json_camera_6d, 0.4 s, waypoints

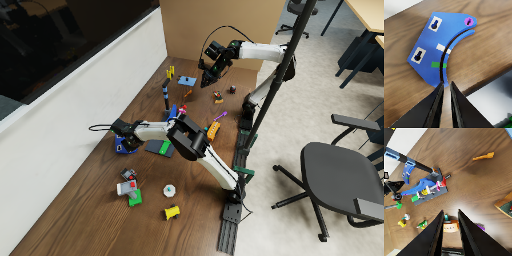R 65 -236 923, -52 57 64, 58 -31 75, 25. L -302 84 865, -31 25 92, 75 -53 40, 13. Camera 782, 0 -62 -79
{"right": {"position": [0.065, -0.236, 0.923], "rotation": [-0.626, -0.762, 0.168, 0.582, -0.312, 0.751], "gripper": 0.025}, "left": {"position": [-0.302, 0.084, 0.865], "rotation": [-0.588, -0.809, 0.018, 0.746, -0.534, 0.398], "gripper": 0.013}}

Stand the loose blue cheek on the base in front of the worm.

{"right": {"position": [0.099, -0.251, 0.927], "rotation": [-0.767, -0.633, -0.107, 0.428, -0.628, 0.649], "gripper": 0.026}, "left": {"position": [-0.309, 0.085, 0.865], "rotation": [-0.580, -0.815, 0.012, 0.746, -0.525, 0.409], "gripper": 0.012}}
